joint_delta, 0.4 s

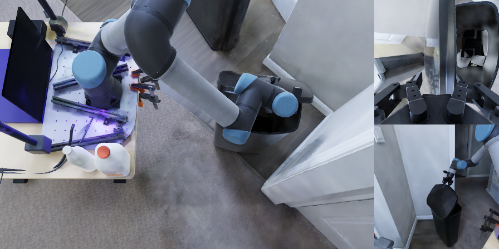R joints -205 -56 95 -121 -60 -18, 662 -17 798, 9 51 -85, -13 -84 -52, 54. Camera 328 -495 1929, 1 29 -96, 100 0 1

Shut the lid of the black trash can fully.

R407619475529583357522
